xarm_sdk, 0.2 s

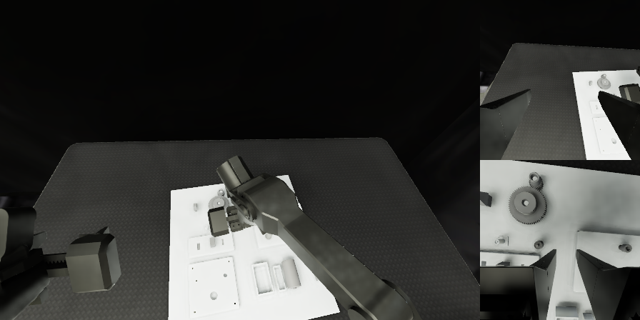R 460 -23 63, 30 2 -95, 18 -98 3, 25. L 354 254 277, 75 2 -66, 3 -100 1, 86. Camera 232 25 602, 61 -6 -79, -7 -100 3
right.set_servo_cartesian([459.7, -23.4, 62.7, 178.0, -17.6, 11.0])
right.set_gripper_position(249)
left.set_servo_cartesian([354.4, 254.2, 276.6, 179.4, -48.7, 2.1])
left.set_gripper_position(850)

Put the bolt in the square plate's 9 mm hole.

right.set_servo_cartesian([478.5, -93.8, 64.1, 178.8, -12.9, 14.2])
left.set_servo_cartesian([354.4, 254.2, 276.8, 179.4, -48.9, 2.1])
